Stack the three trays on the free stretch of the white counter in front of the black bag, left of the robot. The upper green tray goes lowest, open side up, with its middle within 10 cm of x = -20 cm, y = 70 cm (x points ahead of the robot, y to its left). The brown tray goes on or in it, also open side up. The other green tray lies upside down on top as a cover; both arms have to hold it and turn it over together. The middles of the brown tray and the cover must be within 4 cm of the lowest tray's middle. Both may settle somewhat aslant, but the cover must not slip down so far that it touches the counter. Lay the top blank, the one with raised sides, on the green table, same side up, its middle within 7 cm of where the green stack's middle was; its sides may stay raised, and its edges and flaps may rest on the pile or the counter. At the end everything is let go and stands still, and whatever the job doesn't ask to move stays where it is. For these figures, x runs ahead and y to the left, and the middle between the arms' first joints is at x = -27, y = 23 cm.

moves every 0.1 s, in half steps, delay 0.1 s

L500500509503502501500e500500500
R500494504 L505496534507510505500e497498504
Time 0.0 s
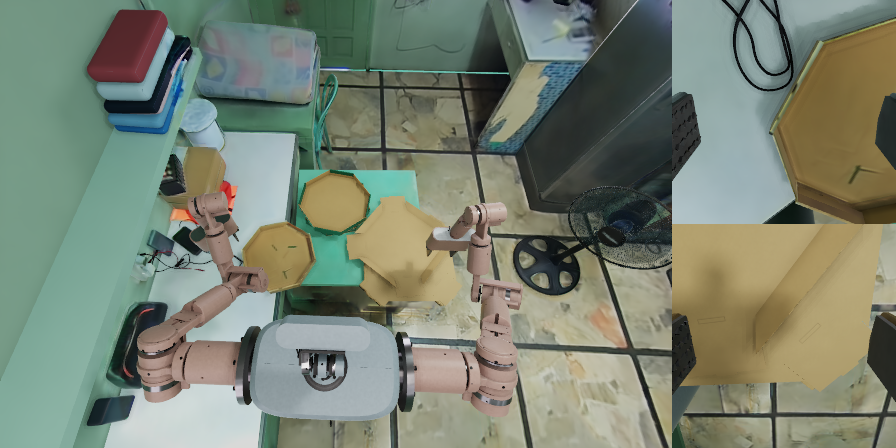C564 R598791357501600502600499497082e616757310 L389790367498600501575501566082e412757323

R500494504 L511490565516522509500e496498505
R499496503 L522486595523534513500e492498507
L539482618529542516500e490498508
L561476633532550517500e490498508
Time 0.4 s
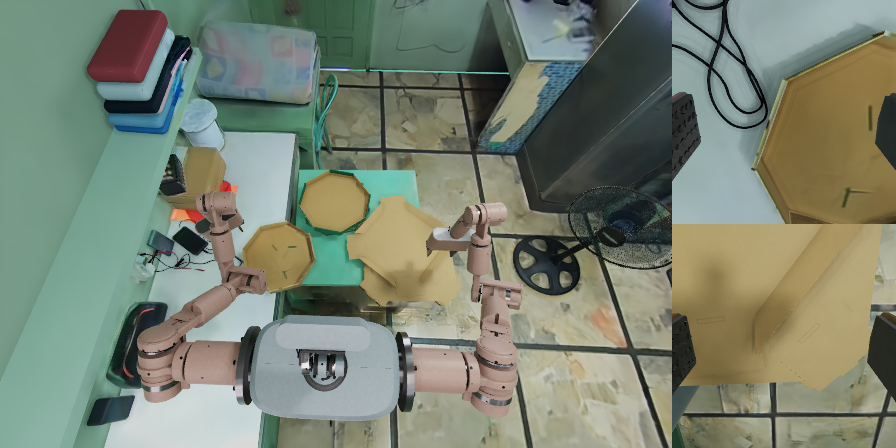C564 R599791357501600502600499497082e616757310 L393788381493599515586498551082e411757323

L591474637535556517500e489496508
L621474634537562514500e489498508
L652480620536566512500e490498508
L681486597534568511500e490496508
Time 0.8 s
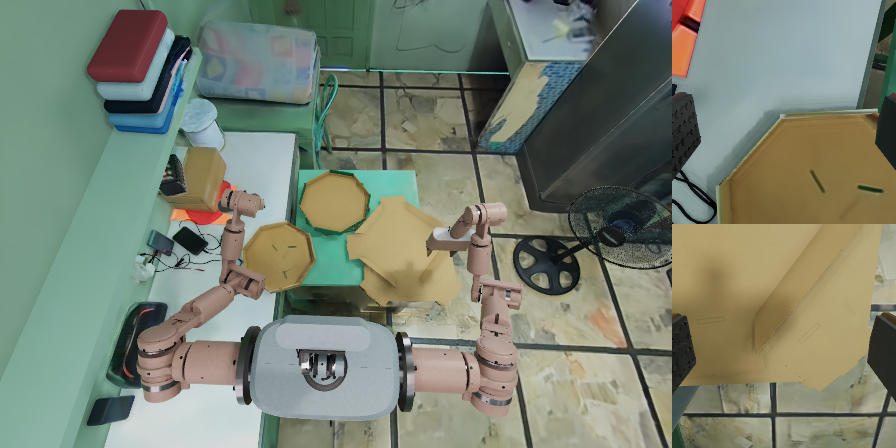C564 R599791357501600502600499497082e616757310 L414783409495590542599500512082e409756325

L701498568530570509500e491496509
L712512537526570506500e492496507
L712528504523568504500e494498506
L705540474517564502500e496498505
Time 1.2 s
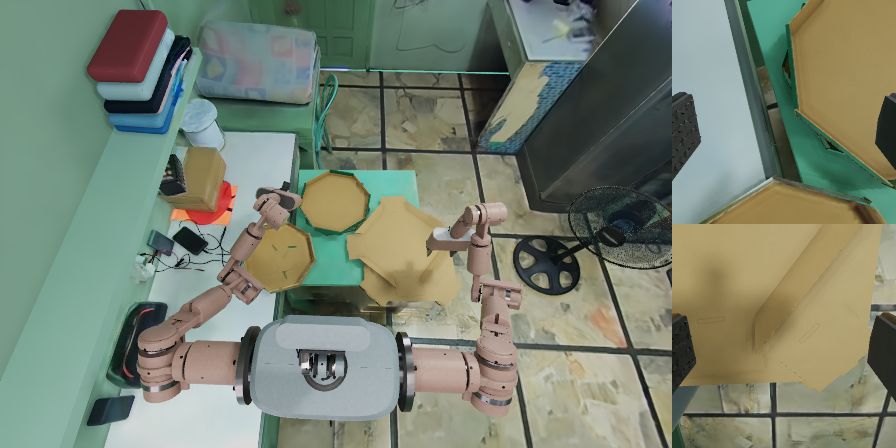C564 R599791357501600502600499497082e616757310 L455783421517579558593507463082e407756326

L687550450513558499500e496498505
L667554434511554499500e497500504
L640558426506548499500e498500501
L613554427504538498500e499500503
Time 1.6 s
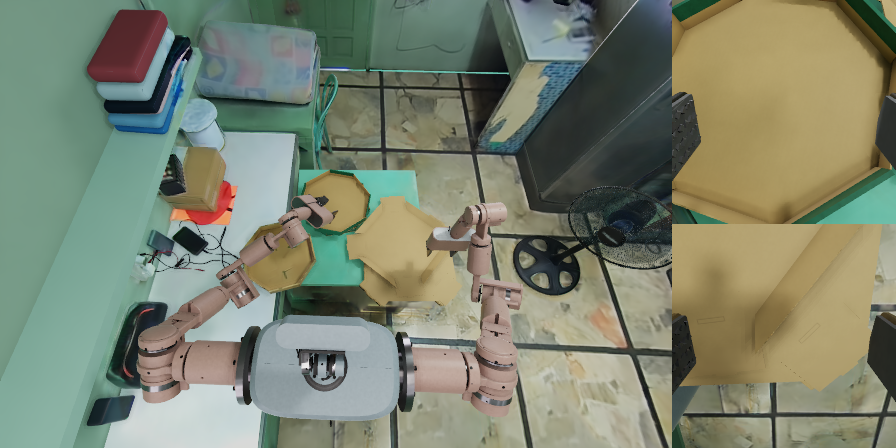C564 R599791357501600502600499497082e616757310 L493793410541574553570511430082e406756327

L585548435501530497500e498500501
L559536449501522497500e498500501
L532522471502512499500e498500501
L513510491e501498502
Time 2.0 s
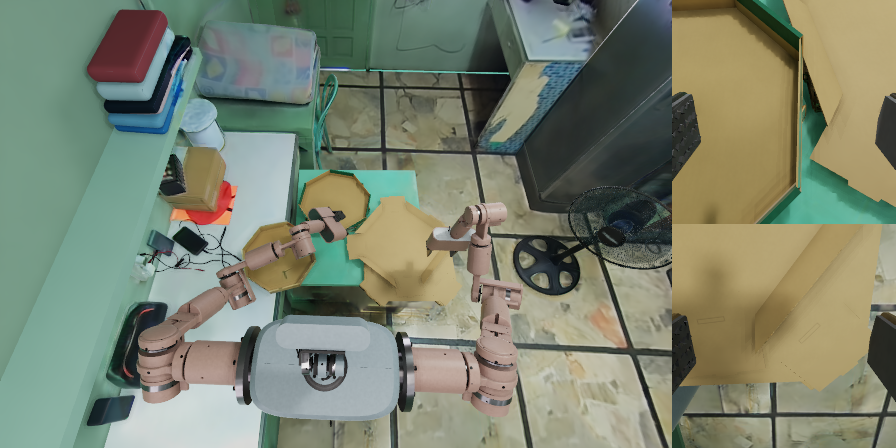C564 R599791357501600502600499497082e616757310 L509801398553572545556511418082e406756327

L502502499
hold
hold
hold
